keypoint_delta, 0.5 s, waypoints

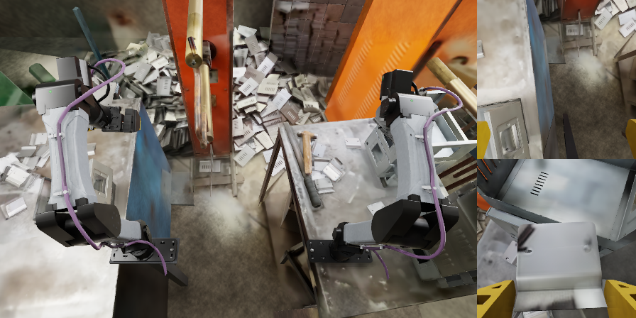R 468 610 475, 60 74 31, 45 2 -89, 60. L -334 590 474, 0 89 45, 100 1 -1, 93. Camera 899, 1 85 52, 100 -1 0

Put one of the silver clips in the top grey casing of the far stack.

R511466481512488499507485524
